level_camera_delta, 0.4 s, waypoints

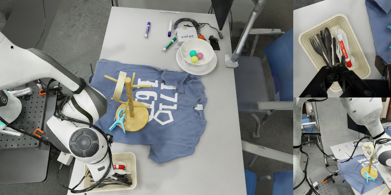R -154 845 167, -3 99 11, 38 -9 92, 60. Camera 997, 1 90 44, 100 -1 0

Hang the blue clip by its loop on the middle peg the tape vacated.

R499511527512545505499
